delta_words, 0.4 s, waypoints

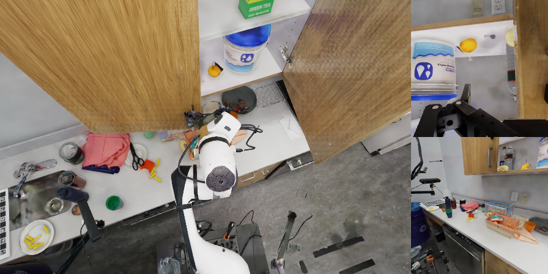R 1 669 407, -10 47 88, -99 1 -12, 89. Camera 1356, 0 92 39, 100 0 0

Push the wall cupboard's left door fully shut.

R left 7 up 4 away 66 ccw 1 tipleft 1 close 1
